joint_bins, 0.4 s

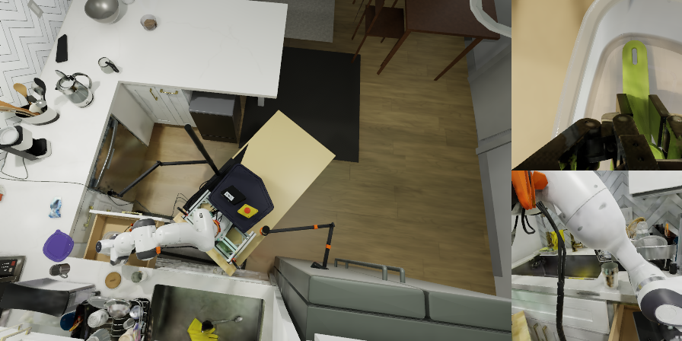R joints -35 41 -4 -105 3 127 1, 422 -340 -184, -28 20 -94, 65 76 -3, 19. Camera -145 292 1781, -21 -19 -96, -68 74 0

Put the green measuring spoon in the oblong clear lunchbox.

128 129 128 130 128 126 128 0
